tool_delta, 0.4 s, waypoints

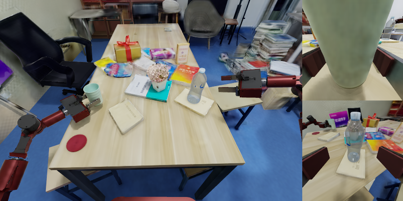R 340 432 550, -84 36 41, 44 0 90, 91. L -318 539 573, 71 2 71, 71 -1 -71, 72. Base. Head 0 45. Camera 614, -1 70 71, 100 1 0

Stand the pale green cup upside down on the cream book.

R500500500500500500501 L514500500500500501459 B500500500 E500500
